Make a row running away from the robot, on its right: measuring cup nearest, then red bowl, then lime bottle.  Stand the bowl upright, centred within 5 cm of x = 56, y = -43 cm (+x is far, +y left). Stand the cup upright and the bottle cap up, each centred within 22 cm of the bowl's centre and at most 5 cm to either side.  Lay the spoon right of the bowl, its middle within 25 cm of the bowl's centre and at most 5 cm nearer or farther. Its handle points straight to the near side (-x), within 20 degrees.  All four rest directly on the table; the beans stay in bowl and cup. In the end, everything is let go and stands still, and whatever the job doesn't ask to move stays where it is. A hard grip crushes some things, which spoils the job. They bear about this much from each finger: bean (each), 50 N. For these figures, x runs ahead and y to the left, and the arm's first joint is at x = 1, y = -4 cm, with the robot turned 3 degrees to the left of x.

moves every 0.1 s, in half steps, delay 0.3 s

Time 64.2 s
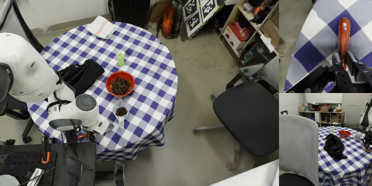C563 R439729305482598493466500594016e421559291

R497422519
R492436510
R489454496
R485468485493502501490
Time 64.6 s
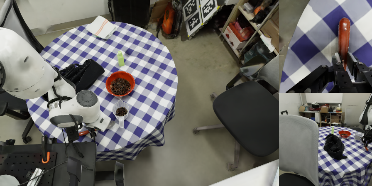C563 R441724309482598494464499593016e419556291

R485476481493502501490
R485478481493502501490
R486476483493502501490
R488478489495504502490
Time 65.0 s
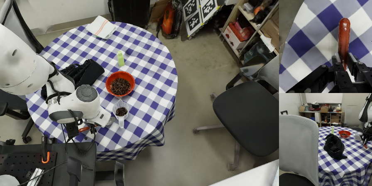C563 R441721312482598495464498593016e416553290

R489480494
R495486497
R499494497
hold
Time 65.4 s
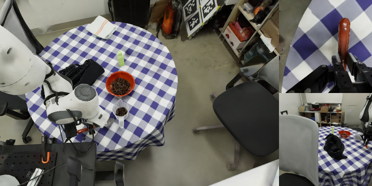C563 R440719310481598493465500594016e414552290

R503506499
R502506501
R501506503
R501506503
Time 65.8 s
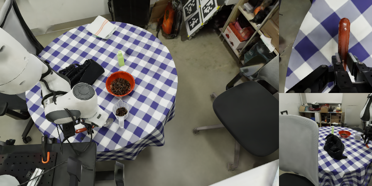C563 R439717309481598492466501594016e413550289

R501506503
R501506503
R501506503
R501506503
R501486503500496500490
R503464504500494500490
R506422506500488500490
R511382508501484498490
R531360526503478499490
R544354540503474499490
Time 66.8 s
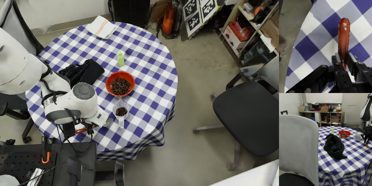C563 R440716309481598491464501593016e412548288

R556388547502470501490
R567426553502470501490
R574460556502468501490
R557486542500474500490
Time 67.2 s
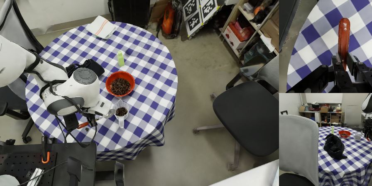C563 R446700313483598489453501588016e406540282

R561498543500470500490
R570506547499464502490
R577506551499462502490
R585506558501458503490
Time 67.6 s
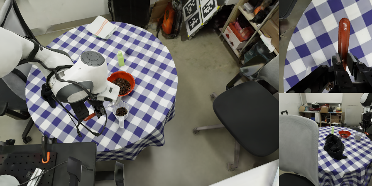C563 R454691320484598488442501582016e405538280

R589508562501456503490
R582508559501458503490
R582510563501458503490
R582510567501456503490
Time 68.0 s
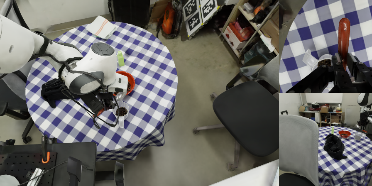C563 R464691326487598485429502571016e408542284

R575510566501460503490
R576514569501458503490
R580516571501456503490
R574516568503458504490
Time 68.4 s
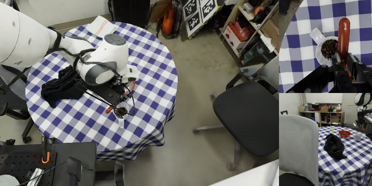C563 R476691333490598482417502556016e413549288

R578522570503458504490
R580526571502456505490
R576528569503458504490
R576542569503460504490
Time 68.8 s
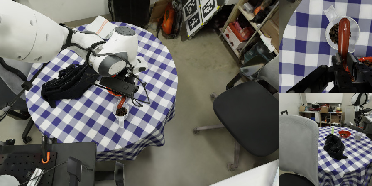C563 R486691341494598480408503540016e417556292

R574552568503460504490
R573560570503460504490
R565576565503464504490
R555590558503468504490
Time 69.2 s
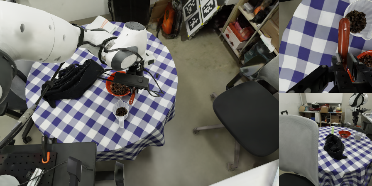C563 R497694348498598479403502522016e423566295

R548600554503472504490
R535580544503478504490
R528578540504482502490
R521572537505486503490
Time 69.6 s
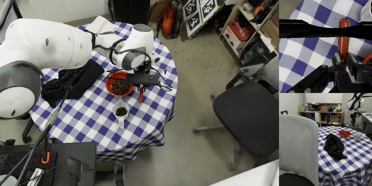C563 R505703353500597478400502508016e428580297

R518568535505488503490
R513558530505488503490
R511550526505490503490
R507542524505492503490
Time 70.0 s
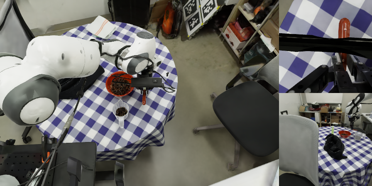C563 R508714356501597477400502502016e430592298

R505536523505492503490
R504528523505492503490
R502524522505492503490
R500522521504492505490
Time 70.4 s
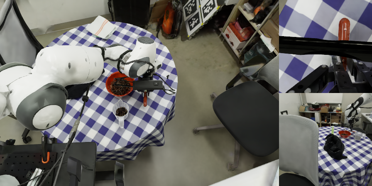C563 R510722357502597477400502501016e431602298

R498520520504494505490
R498520520505494503490
R498522520505494503490
R499518518505494503490
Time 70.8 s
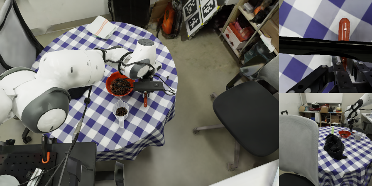C563 R510725357502597477400502500016e432607298

R499516518505494503490
R498510517505494503490
R498508517505494503490
R497506519505494503490
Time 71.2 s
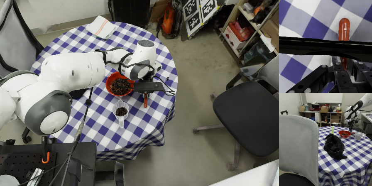C563 R510727357502597477400502500016e432610297

R497504519505494503490
R497504514504494505490
R498504508
R500504504
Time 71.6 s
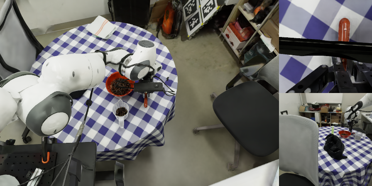C563 R511728358502597478400502499016e432611297

hold
hold
hold
hold
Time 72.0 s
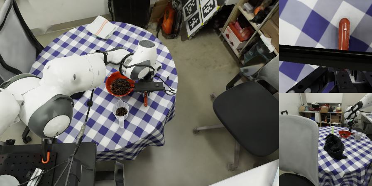C563 R510728359501598479400500497016e432613296

hold
hold
hold
hold
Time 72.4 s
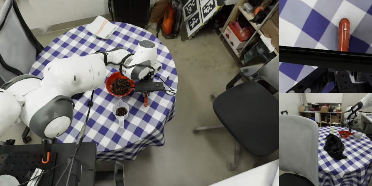C563 R510728360501598479400500497016e432614296

hold
R498498499500502500524
R498498499500502500524
R498498499500502500524
R498498499500502500523
R498498499500502500514
R498498499500502500505
